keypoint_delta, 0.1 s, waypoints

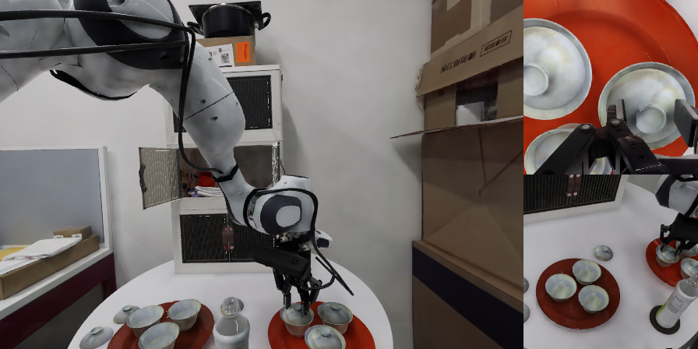R 75 386 561, -1 100 0, -76 0 65, 46. Camera 459, 0 6 100, 100 4 0

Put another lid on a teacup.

R469464504497499501505500496
